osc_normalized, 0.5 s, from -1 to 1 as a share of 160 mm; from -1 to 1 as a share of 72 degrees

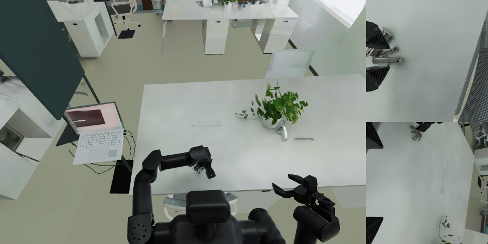R 272 -449 272, 75 31 -59, 39 -92 0, 108. L 456 -42 55, 21 6 -98, -28 96 0, 31. Camera -95 66 1234, 64 0 -77, -4 -100 -3

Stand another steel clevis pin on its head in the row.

[0.000, 0.000, 0.000, 0.000, 0.000, 0.000, -1.00, 0.011, 0.037, -0.076, 0.000, -0.008, 0.015, 0.42]
